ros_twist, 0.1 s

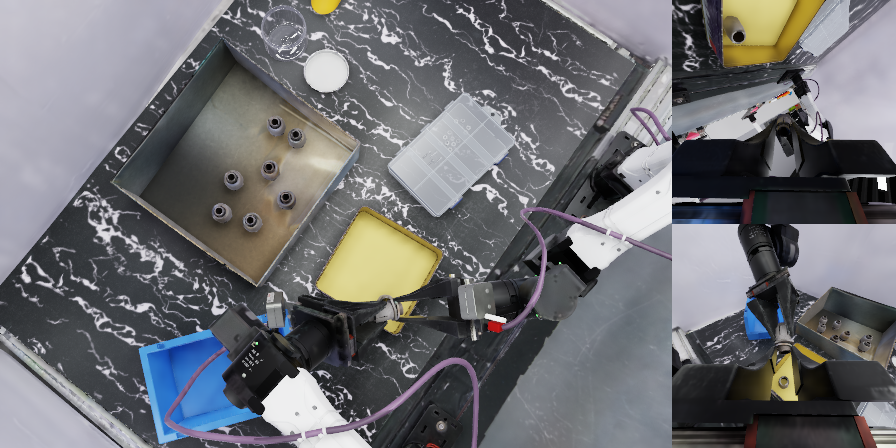R 188 116 207, 74 68 1, 67 -74 6, 25. L 218 146 206, -22 -72 -66, 59 -64 50, 27. Camera 274 166 1027, 8 -11 -99, -80 -59 0

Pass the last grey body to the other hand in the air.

right_twist: {linear: {x: 0.005, y: -0.003, z: 0.002}, angular: {x: 0.18, y: 0.13, z: -0.03}}
right_gripper: {position: 0.000}
left_twist: {linear: {x: 0.000, y: 0.000, z: 0.000}, angular: {x: 0.00, y: 0.00, z: 0.00}}
left_gripper: {position: 0.000}
